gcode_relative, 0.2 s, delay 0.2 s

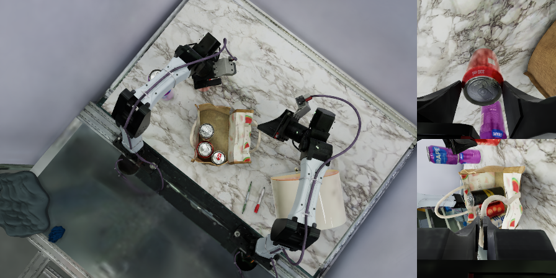R 364 -20 209, -3 86 -50, 29 -47 -83, 8. L 395 265 103, 23 -25 -94, -71 -70 1, 66. Camera 155 47 1204, 6 5 -100, 62 -78 0

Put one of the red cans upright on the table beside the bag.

T1 G91 G1 X0.0 Y0.0 Z0.0 A0.0 B0.0 C0.0 S0.0
T2 G91 G1 X-11.6 Y1.3 Z21.6 A0.6 B3.0 C-0.3 S80.0
